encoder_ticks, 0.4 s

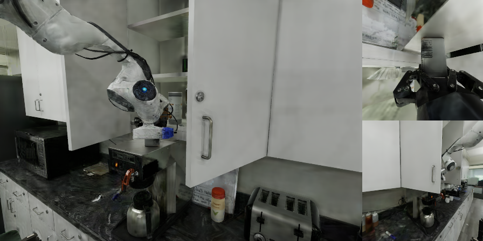R joints -13 5 9 -124 88 139 -119, 665 63 534, 61 62 -50, -71 71 0, 71. Camera 111 -585 688, 76 64 -14, 64 -76 1
1896,2108,2153,637,3049,3628,695,71

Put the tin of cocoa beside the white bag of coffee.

1892,2048,2149,647,2975,3610,799,31
